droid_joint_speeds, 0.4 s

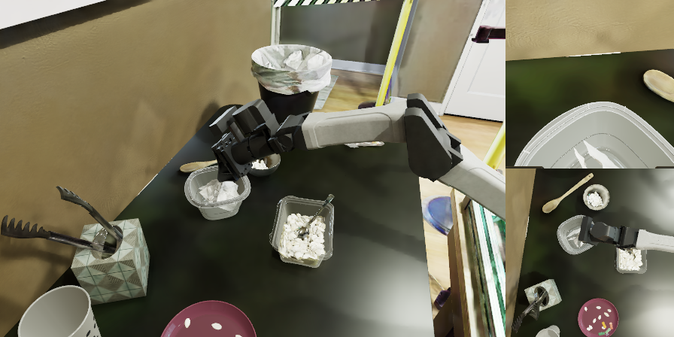R joints -1 155 135 -15 0 0, 684 -14 123, 82 -1 -57, -2 -100 0, 21. Camera 362 541 641, 31 -73 -61, -92 -39 0

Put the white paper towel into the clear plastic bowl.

[0.00, -0.31, -0.27, -0.06, 0.00, 0.00, 0.65]
